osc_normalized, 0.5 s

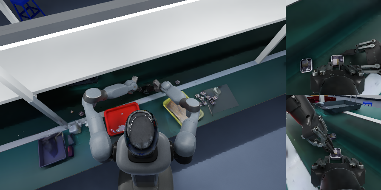R 665 30 12, 27 77 -58, 94 -34 0, 38. L 663 55 21, 43 -16 -89, -34 -94 0, 20. Camera -168 -18 1362, 50 2 -87, 0 -100 -2

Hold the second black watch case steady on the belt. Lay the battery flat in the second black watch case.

[0.000, 0.000, 0.000, 0.000, 0.000, 0.000, 0.41, 0.001, -0.002, 0.001, 0.002, -0.004, -0.003, 0.32]
